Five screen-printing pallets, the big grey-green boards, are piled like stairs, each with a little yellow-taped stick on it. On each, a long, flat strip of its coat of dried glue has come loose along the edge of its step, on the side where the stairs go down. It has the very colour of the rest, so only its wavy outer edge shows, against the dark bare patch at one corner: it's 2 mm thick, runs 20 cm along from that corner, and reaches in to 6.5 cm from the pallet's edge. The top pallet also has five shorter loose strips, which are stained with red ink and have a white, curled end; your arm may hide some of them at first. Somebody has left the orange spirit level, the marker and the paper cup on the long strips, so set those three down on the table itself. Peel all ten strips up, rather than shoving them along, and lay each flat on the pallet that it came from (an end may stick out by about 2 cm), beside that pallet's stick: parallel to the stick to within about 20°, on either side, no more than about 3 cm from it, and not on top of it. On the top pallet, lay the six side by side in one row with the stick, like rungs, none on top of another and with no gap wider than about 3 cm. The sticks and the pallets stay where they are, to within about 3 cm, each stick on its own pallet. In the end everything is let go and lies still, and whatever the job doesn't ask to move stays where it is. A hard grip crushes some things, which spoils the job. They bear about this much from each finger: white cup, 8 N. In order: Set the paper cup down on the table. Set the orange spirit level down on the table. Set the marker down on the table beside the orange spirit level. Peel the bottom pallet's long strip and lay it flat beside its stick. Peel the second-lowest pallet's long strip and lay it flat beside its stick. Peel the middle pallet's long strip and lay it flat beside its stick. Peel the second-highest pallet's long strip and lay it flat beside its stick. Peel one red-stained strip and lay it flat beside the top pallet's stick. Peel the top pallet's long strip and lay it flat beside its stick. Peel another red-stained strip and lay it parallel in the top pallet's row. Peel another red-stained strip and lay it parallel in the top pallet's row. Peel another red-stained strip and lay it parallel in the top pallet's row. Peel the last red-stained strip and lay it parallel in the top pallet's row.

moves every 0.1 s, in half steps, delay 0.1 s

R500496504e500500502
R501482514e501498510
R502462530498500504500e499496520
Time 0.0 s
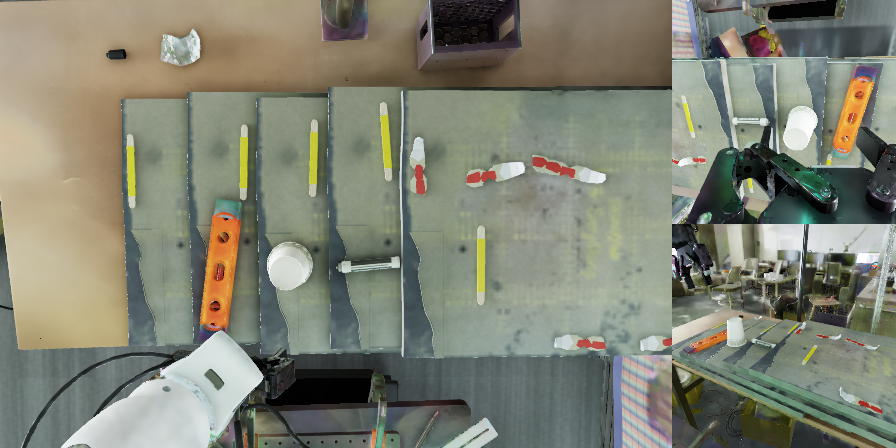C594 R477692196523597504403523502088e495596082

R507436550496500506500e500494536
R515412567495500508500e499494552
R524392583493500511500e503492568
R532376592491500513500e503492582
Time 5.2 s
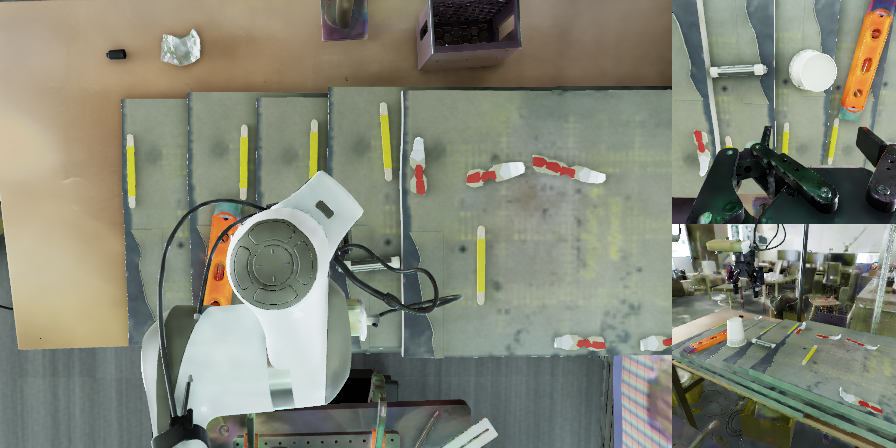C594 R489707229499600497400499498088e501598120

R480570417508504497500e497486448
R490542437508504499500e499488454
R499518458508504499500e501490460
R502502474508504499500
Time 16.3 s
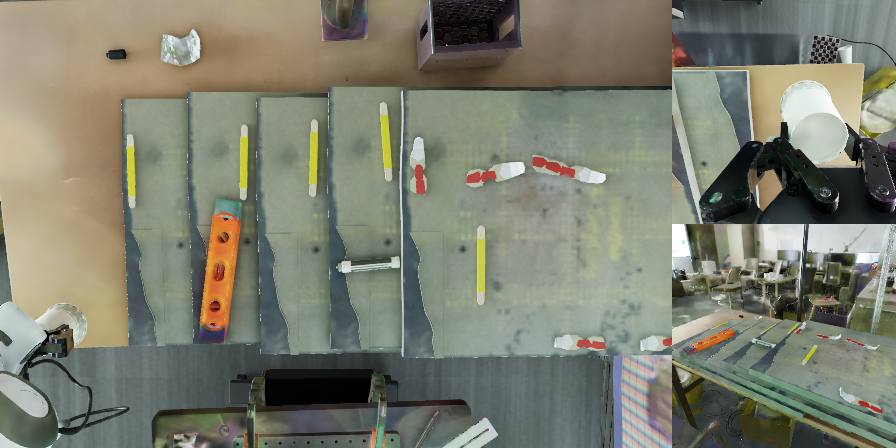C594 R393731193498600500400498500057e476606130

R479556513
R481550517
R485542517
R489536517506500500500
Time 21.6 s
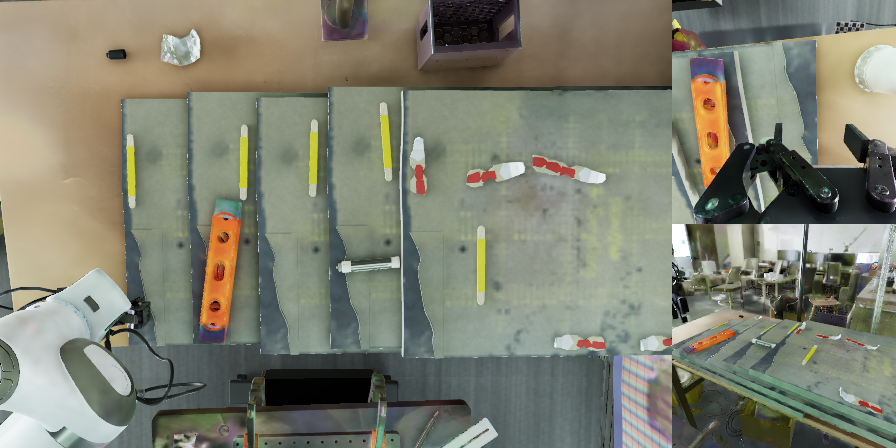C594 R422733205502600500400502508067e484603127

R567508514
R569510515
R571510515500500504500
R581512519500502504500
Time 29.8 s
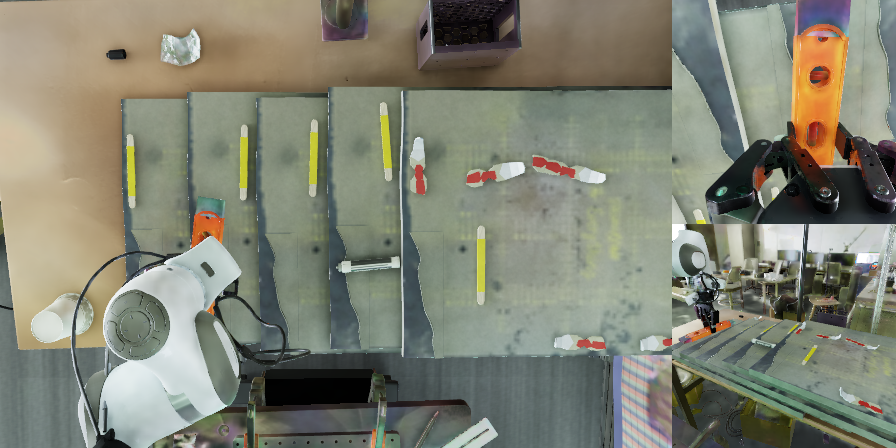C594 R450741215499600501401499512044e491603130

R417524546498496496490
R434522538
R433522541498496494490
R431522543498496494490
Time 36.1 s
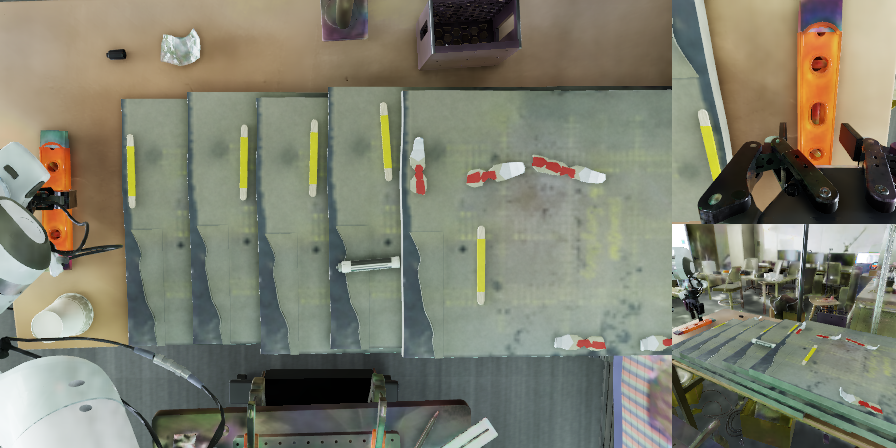C594 R389750245501600502400501506058e462642158

R606480463498534502500
R576492467500526504500
R572494467500526506500
R572492467500526506500
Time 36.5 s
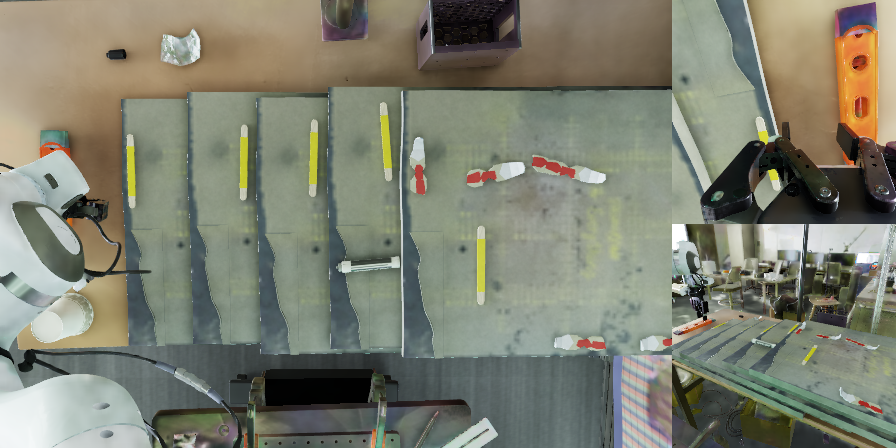C594 R404746242503600500402503520054e468631155

R582488468502530506500
R565490476502524506500
R567486476502526506500
R570486473502528506500
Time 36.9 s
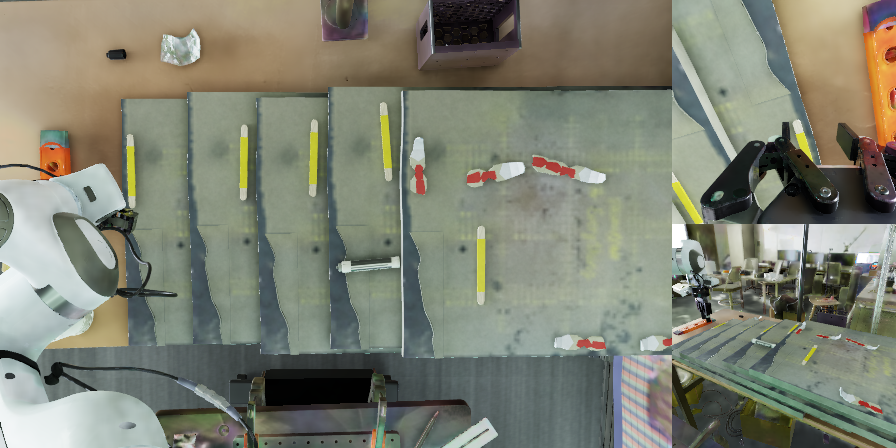C594 R415745239503600499405503532054e473624151

R578486473504530506500
R561488478504524506500
R563486478504524506500
R567486478502526506500
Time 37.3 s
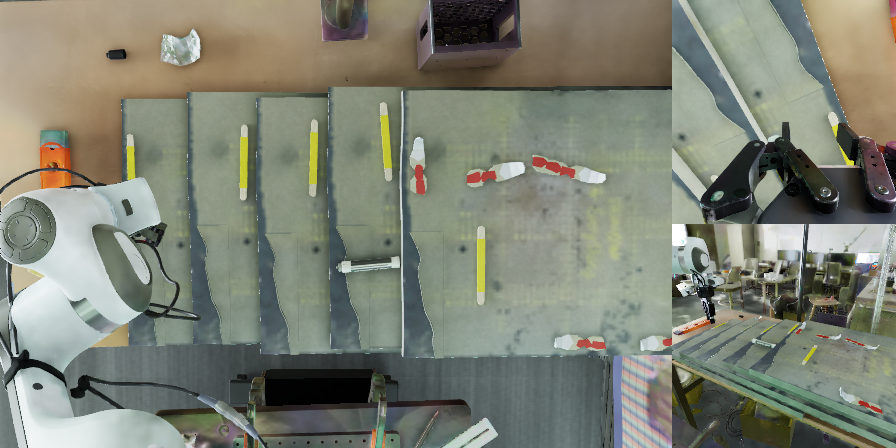C594 R427743237503600499410503543054e478618147

R577486477502530506500
R559488482504524506500
R561486482504526506500
R563486480504526506500
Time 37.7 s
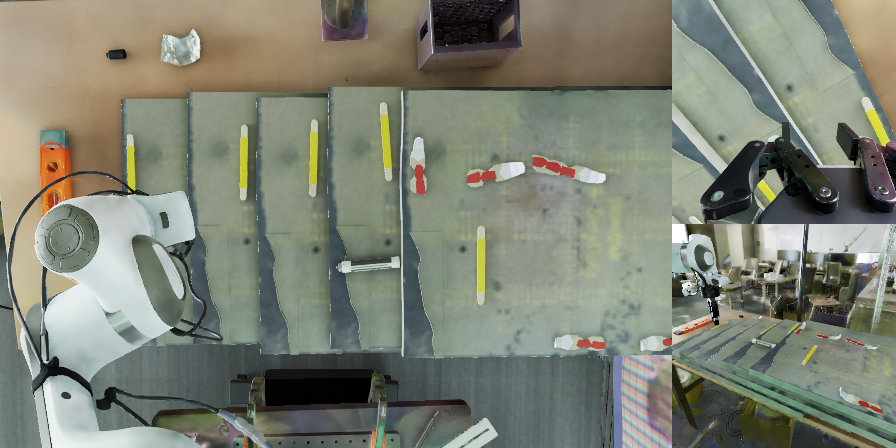C594 R439741234503600498416503554054e482613144

R573484479504530506500
R557488484504524506500
R561486486506524506500
R563486486506526506500
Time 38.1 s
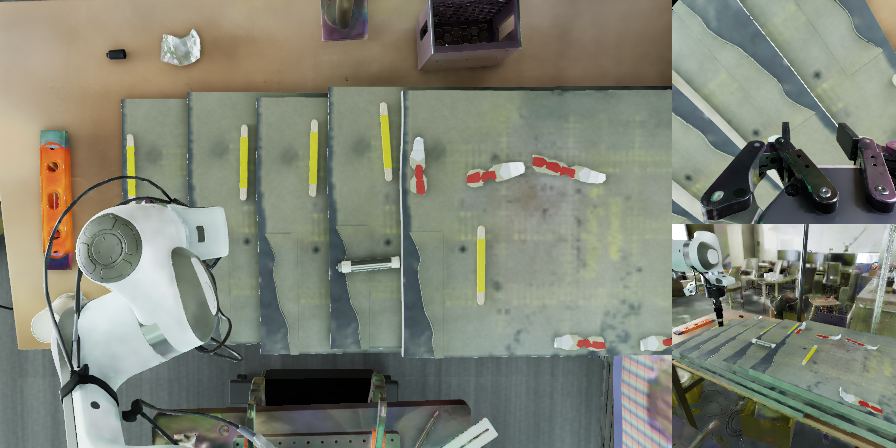C594 R450739231503600498423504564054e486609140

R573484483506530506500
R557486488504524506500
R559484488506524506500
R563484488506526506500
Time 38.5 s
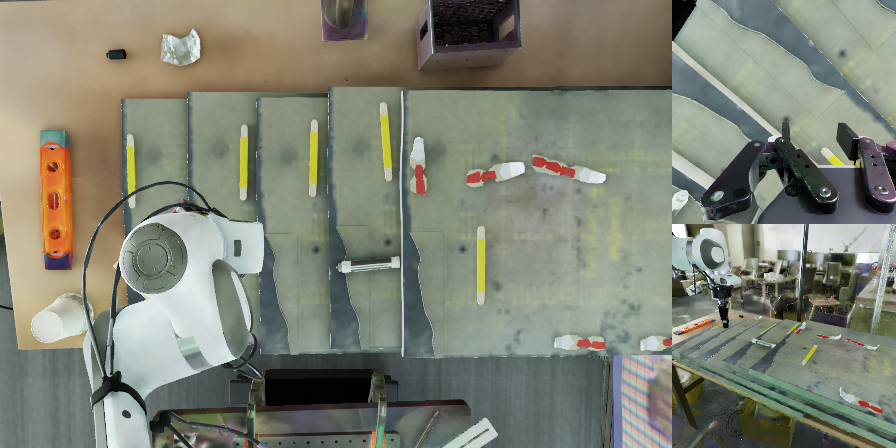C594 R462738229503600498432503573054e490606136

R573484485506530506500
R555486490506524506500
R559486490506524506500
R561484490506526504500
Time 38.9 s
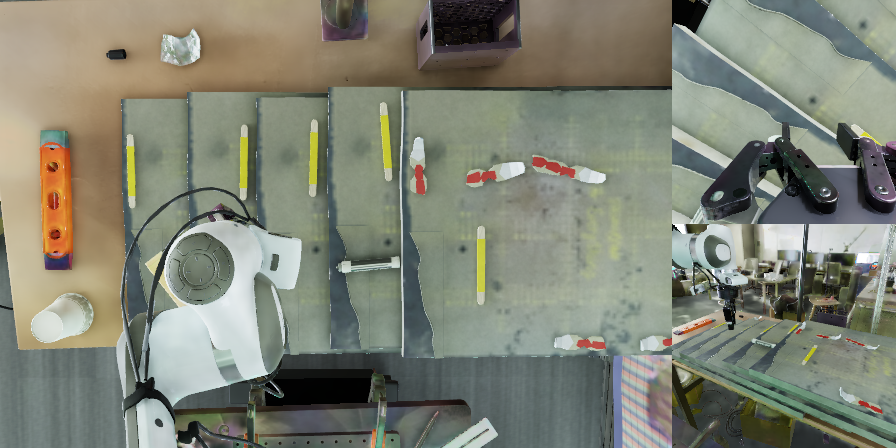C594 R473736227502600498442503581054e493603132

R573484489506530504500
R556486494506524504500
R560484494506524504500
R564484494506526504500
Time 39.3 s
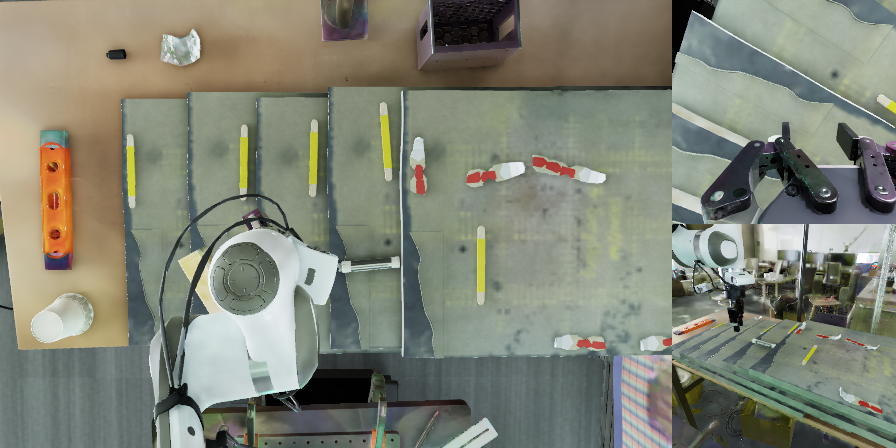C594 R484734224502600497452503588054e496601128

R574482491506530504500
R558486494506524504500
R562484494506524504500
R564484494506526504500
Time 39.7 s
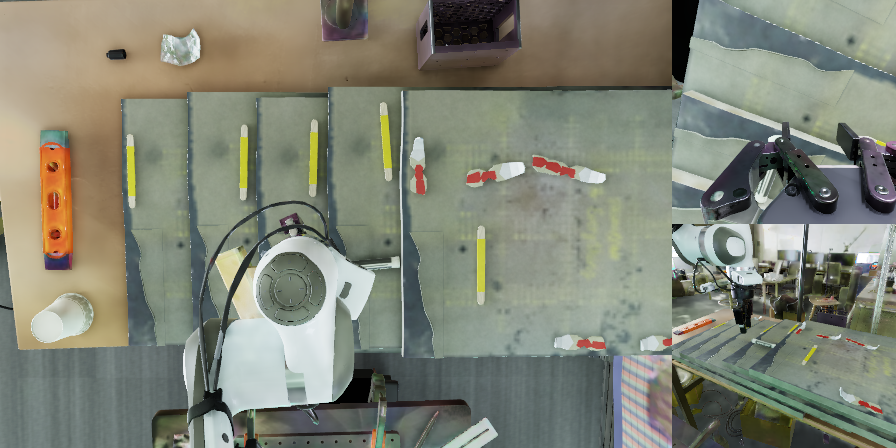C594 R496732222502600497464503593054e499600125

R576482493506530504500
R558484496506524504500
R556486496506522504500
R548488497506520502500
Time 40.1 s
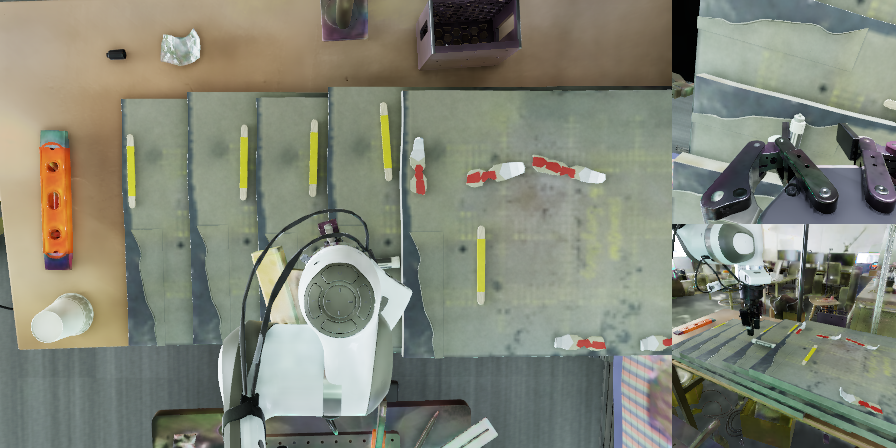C594 R507731220501600498475502597054e502599122

R544490497504520502500
R542490499504518502500
R534490502504514502500
R524498504504512502500
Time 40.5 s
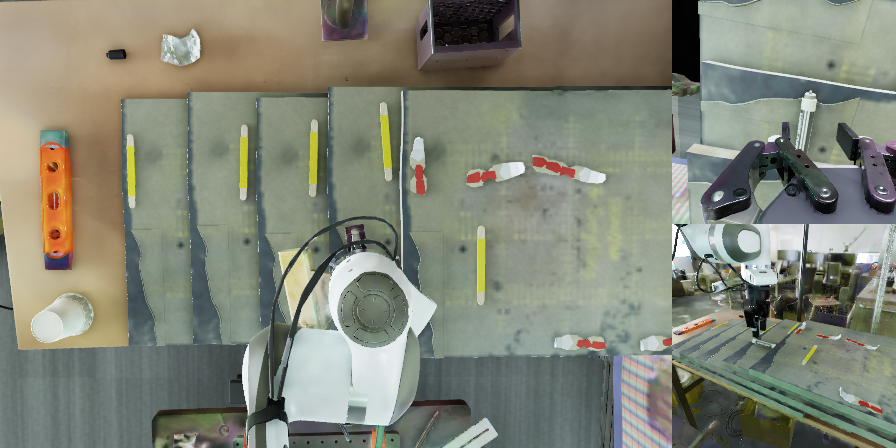C594 R514730218501600498484502599054e504598121

R516504505504512502500
R510510505504510502500
R509512509504510502500
R509514511506510502500
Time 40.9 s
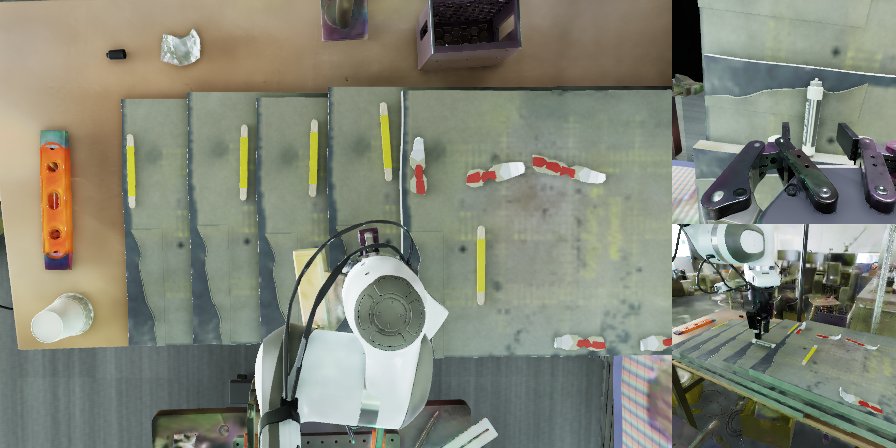C594 R517730217501600497489503599054e504598120

R509516515506510502500
R507516518506508502500
R505514520506506500500
R503510522506504500500
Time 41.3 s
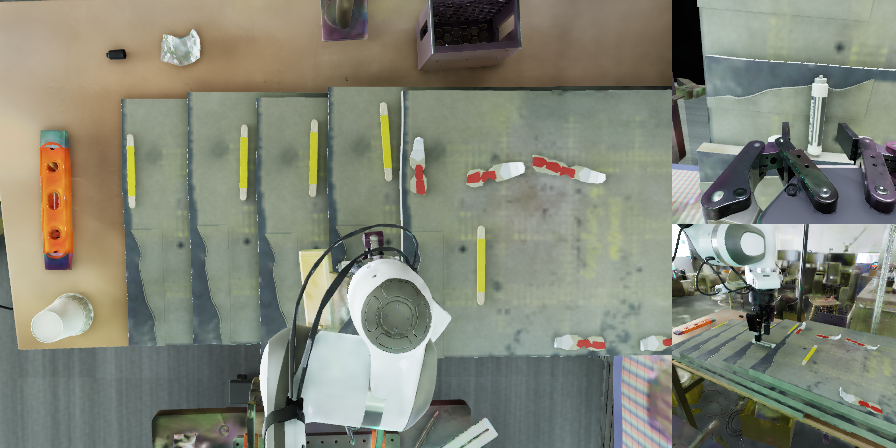C594 R519732216500600497492503600054e505598120

R501508522506502500500
R501508522506502500500
R501506522506502500500
R501506518
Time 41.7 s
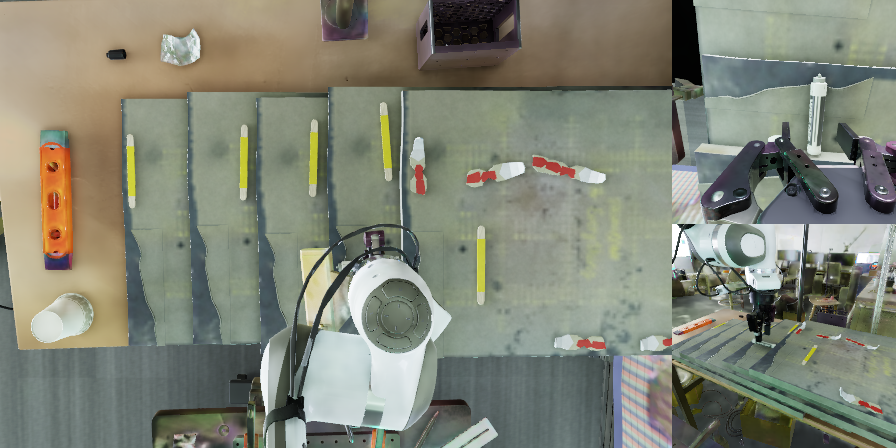C594 R519732216500600498493502600054e505598121

R501506514
R499502510
R499500508
R498498506
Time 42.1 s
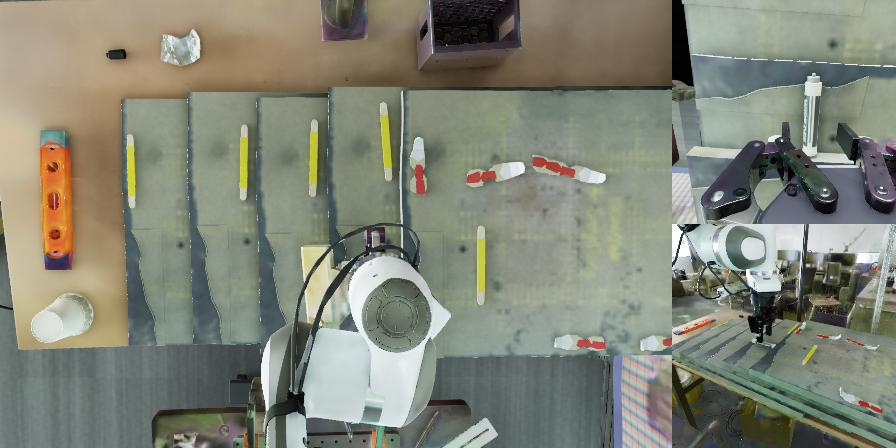C594 R519733218500600500494500600054e504599122

R498496504
hold
hold
hold
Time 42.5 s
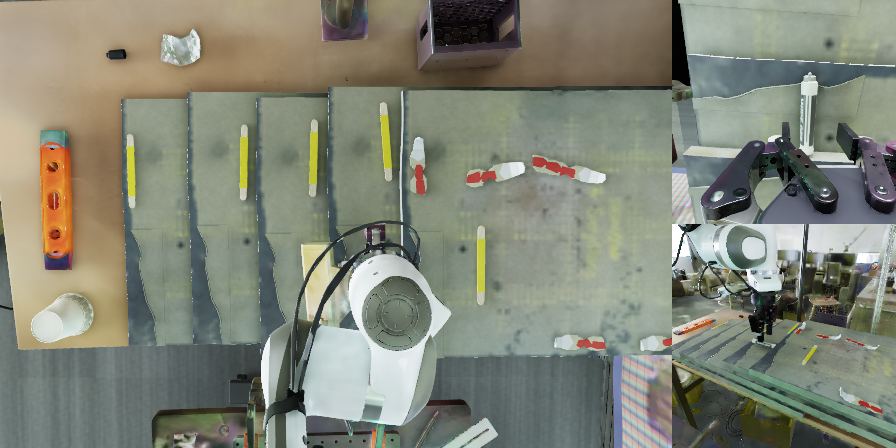C594 R519733219500600500494500600054e504599123

hold
R500516496
R502532496
R502540496
R502544500
R502534500
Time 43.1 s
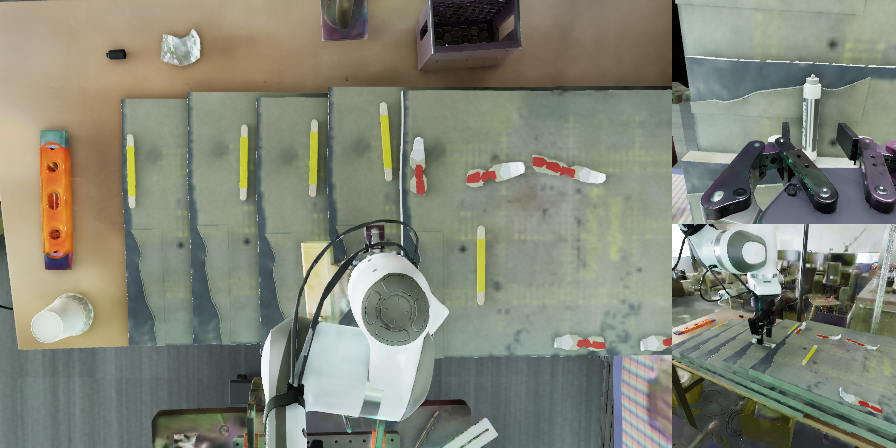C594 R519736218500600499495501600054e504600125

R500522500
R500510500502496500478
R502502502504496500478
R502496502504496500460
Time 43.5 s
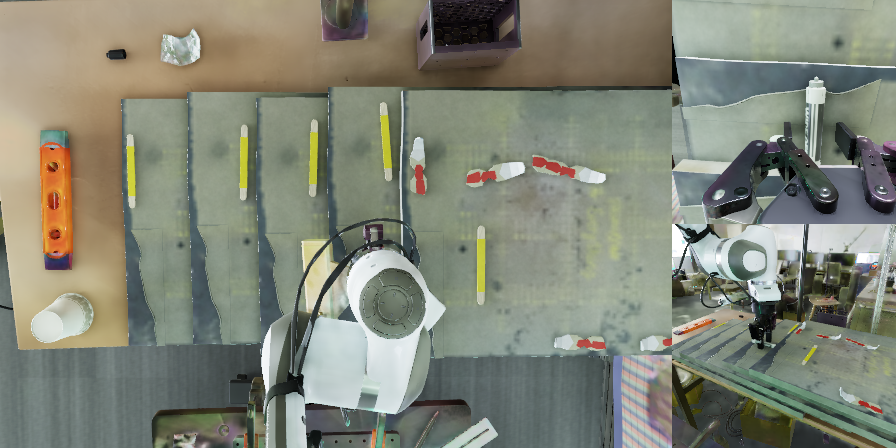C594 R519740218500600499495501600040e504601128

R502494500502496502460
R502496500502496502470
R502496498502496500480
R502496498502496500482
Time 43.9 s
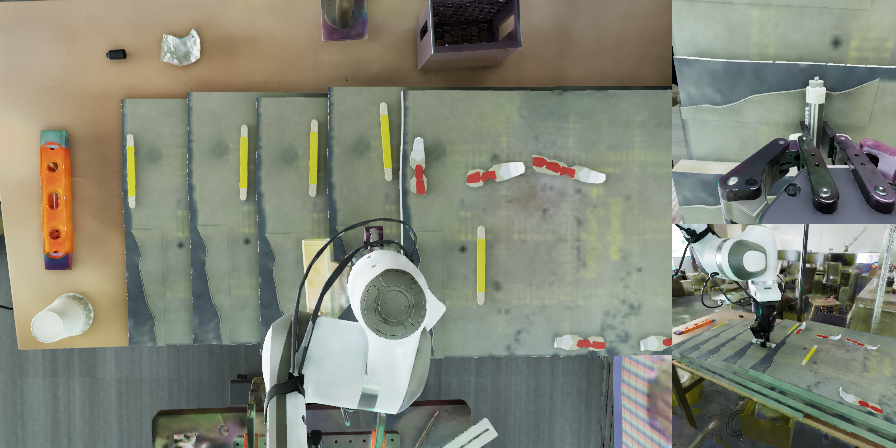C594 R519740218500600499495501600018e504601127

R500494498502496500483
R500454498502496500483
R500414498
R500416496
R501434490
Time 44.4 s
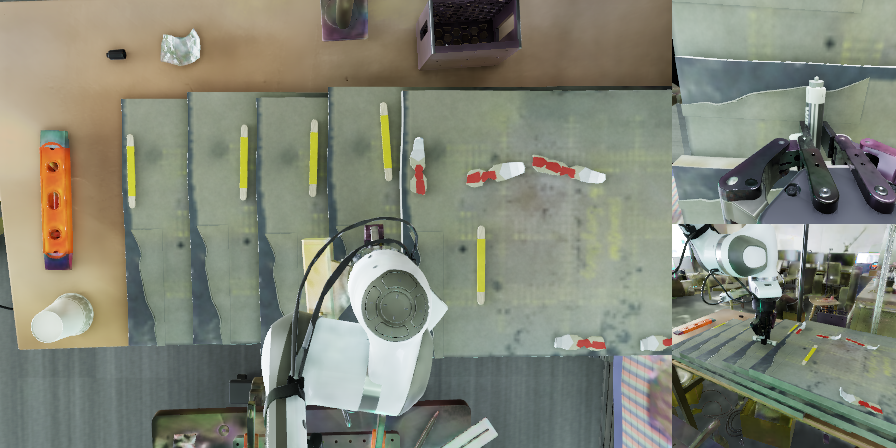C594 R518734220500600501494499600018e504600125

R503462486
R505484484
R507496482
R507498482
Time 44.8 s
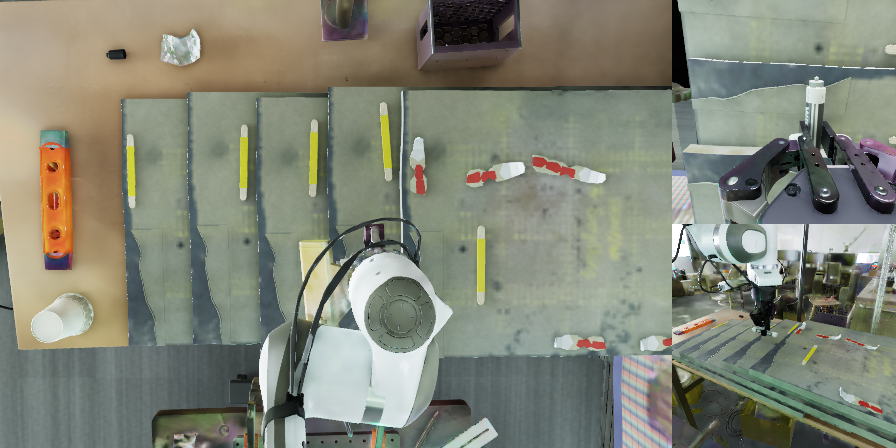C594 R518729220499600502494498600018e505598121

R507496485
R505496490
R501496492
R500496494
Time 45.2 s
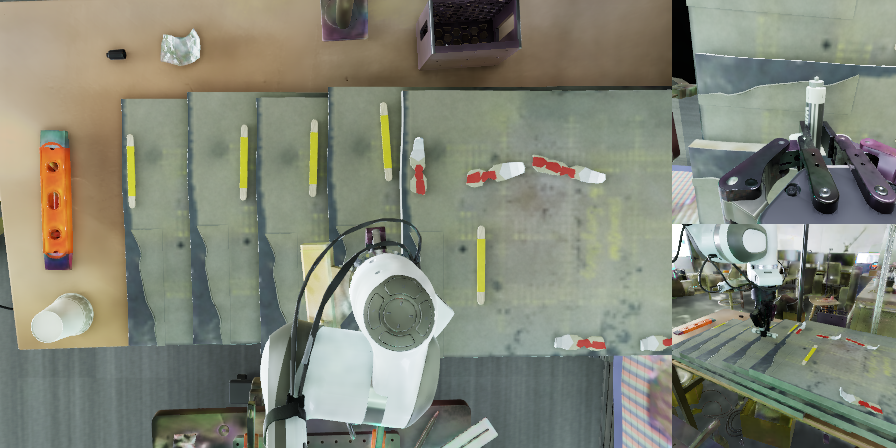C594 R519729219500600500493500600018e505598120

R498498496
hold
hold
hold
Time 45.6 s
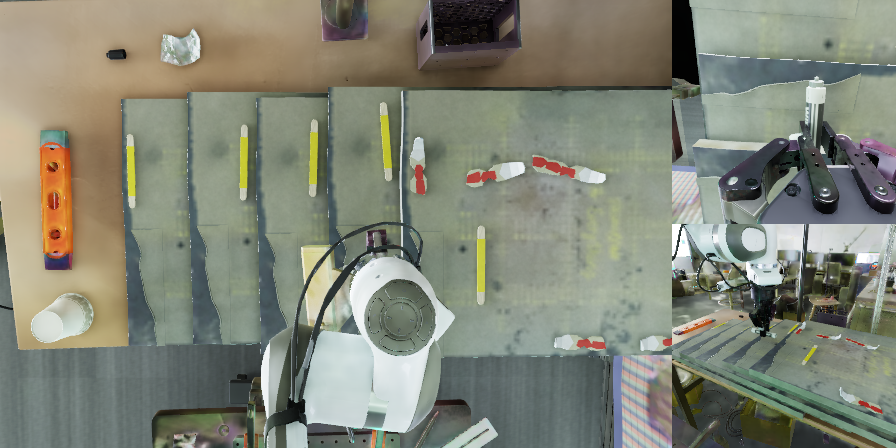C594 R519729218500600500494500600018e505598120

hold
hold
hold
hold
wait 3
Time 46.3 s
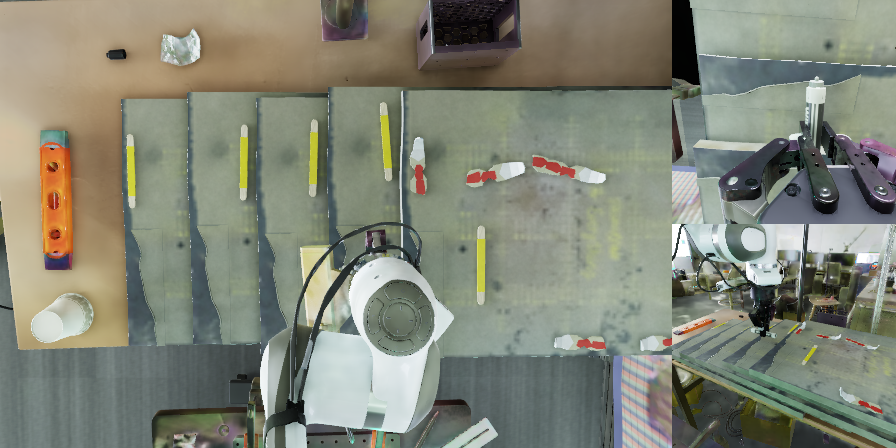C594 R519729218500600500494500600018e505598119

R470506504500488500490
R442512506500478500490
R438514506500476500490
R426518507500470500490
R420522509502466500490
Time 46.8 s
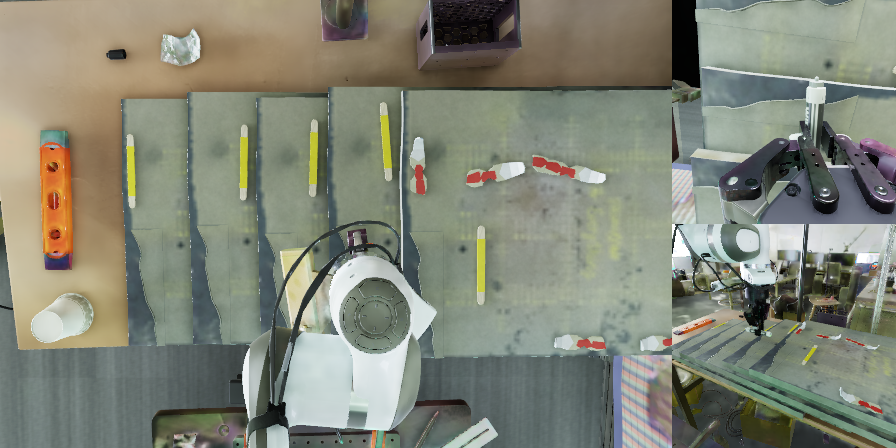C594 R511729218500600499485501599018e503598120

R415524512502462500490
R409528512502458500490
R407530514502458500490
R407530516504458500490
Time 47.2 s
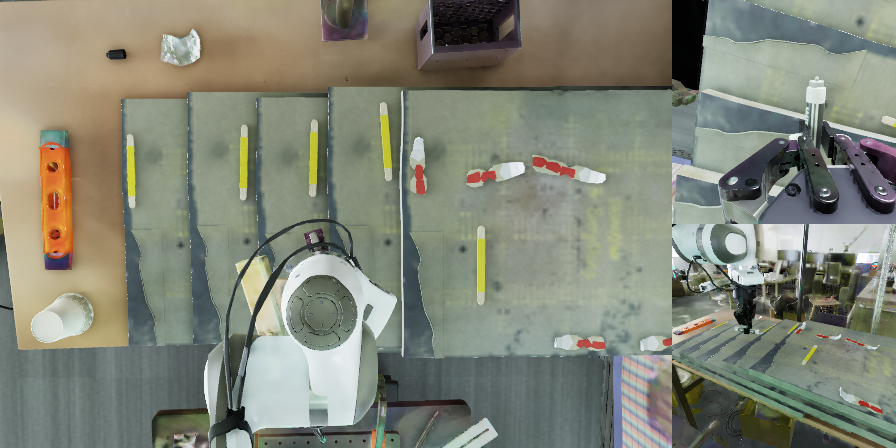C594 R499731218500600499470501595018e501598121

R407530518504458500490
R407530518502458502490
R407528520502458502490
R405528524502458502490
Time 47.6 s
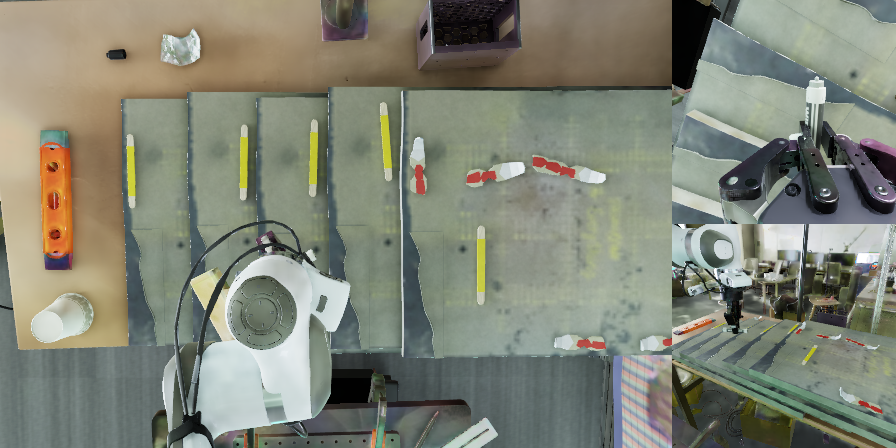C594 R485734217501600499452501588018e498599123

R404528526502458502490
R402530527502458502490
R400530527502458502490
R400532529502458502490
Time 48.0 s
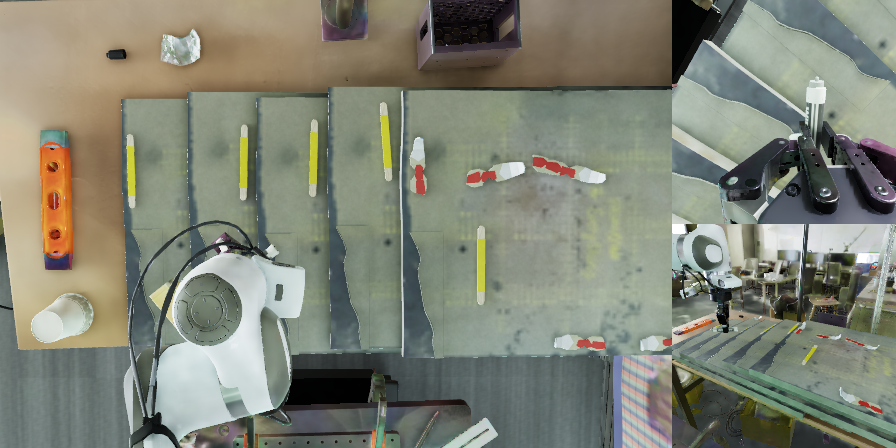C594 R469737218501600499435501576018e493601127

R400532529502458502490
R400532529502458502490
R398532527502458502490
R398532527502458502490
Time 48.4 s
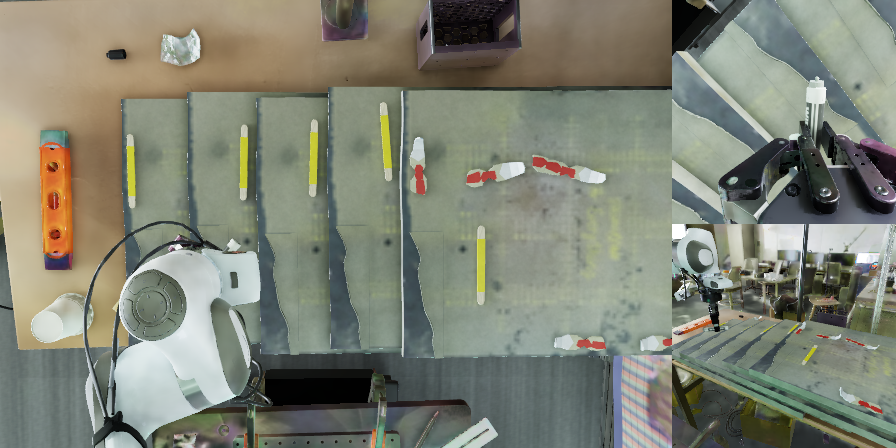C594 R455740219501600499421501562018e489604131

R396532527502458502490
R396532527500458502490
R396534527500458502490
R393534525500458502490
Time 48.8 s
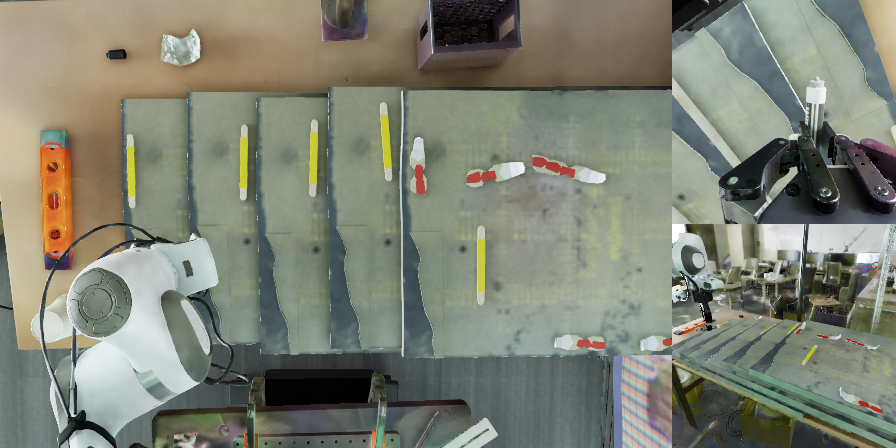C594 R442742220501600500412501548018e485606135

R393534523498458502490
R393534523498460502490
R395532521498460502490
R395532521496458502490
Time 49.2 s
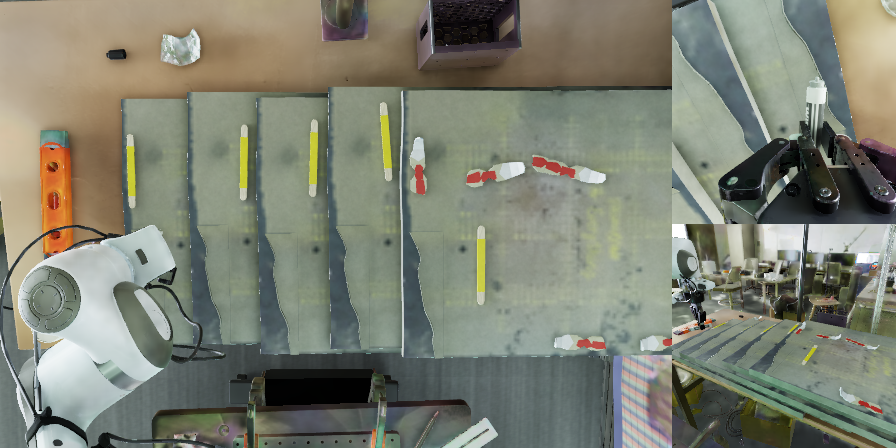C594 R426746221501600502404500528018e479611140

R395532519496458500490
R401538519496460500490
R411542518496464500490
R425544517496470500490
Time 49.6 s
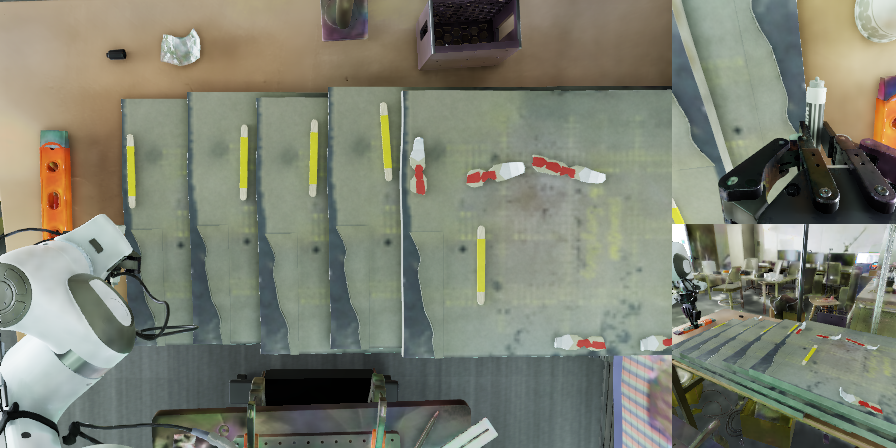C594 R413748222501600502401500511018e475616144

R439540516496476500490
R457542515496484502490
R471540512496488502490
R481538509496492502490
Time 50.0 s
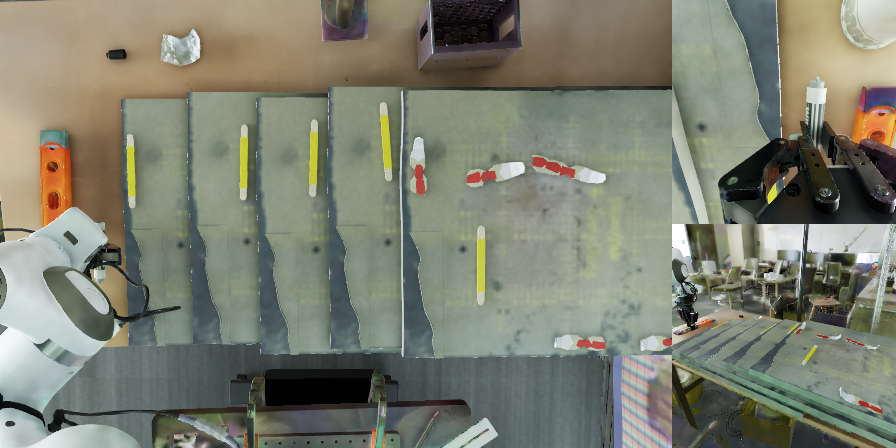C594 R406753223501600502400501502018e471621147

R483536509496494502490
R483532509
R483532509
R483532509
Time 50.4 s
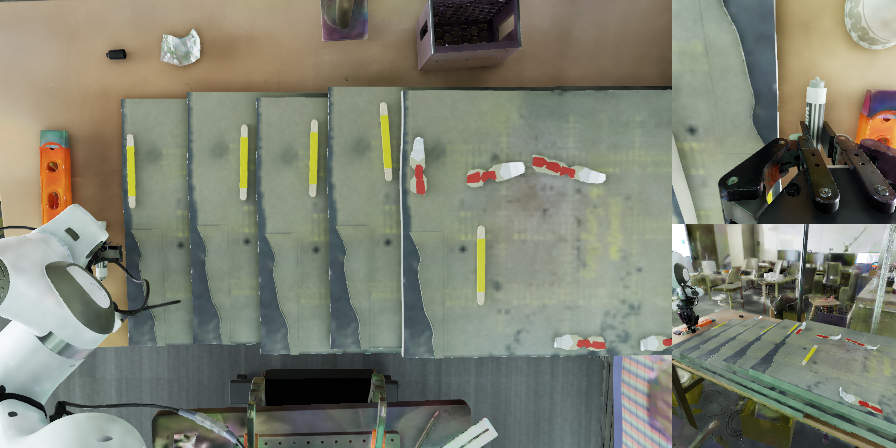C594 R405756223501600501400501501018e469624149

R483530509
R483524509
R483518509
R485514509
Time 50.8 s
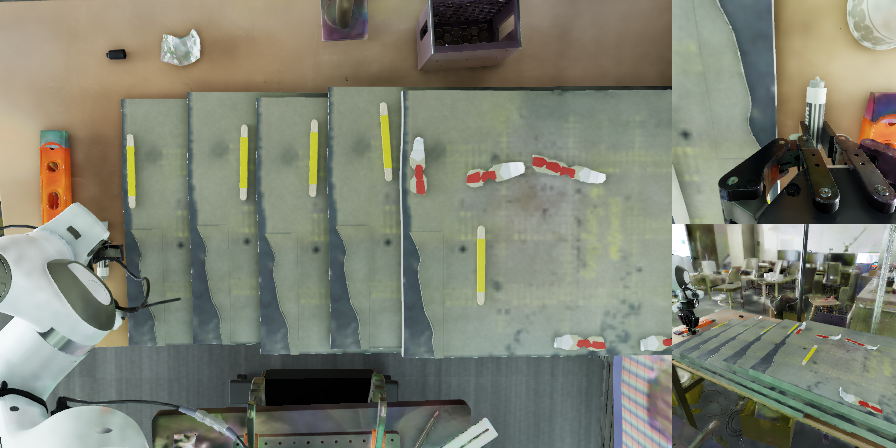C594 R405759223502600500400502500017e469625150

R485512509
R487512509
R490510505
R494506502
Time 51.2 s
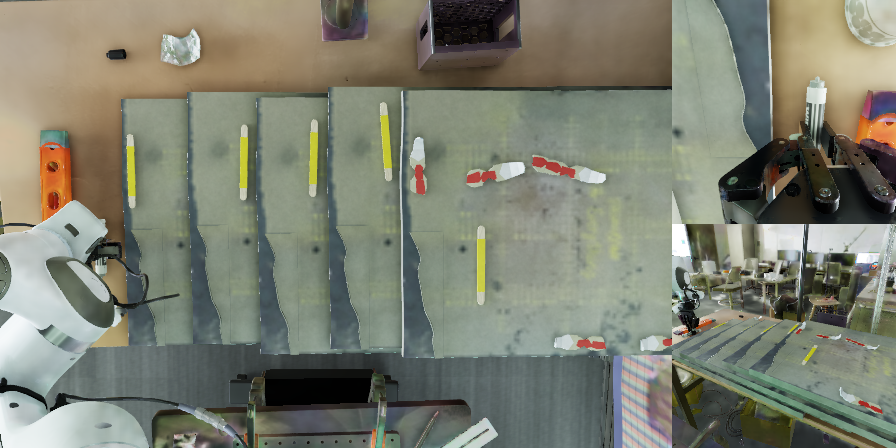C594 R404760224501600500400501499017e468626151

hold
hold
hold
hold
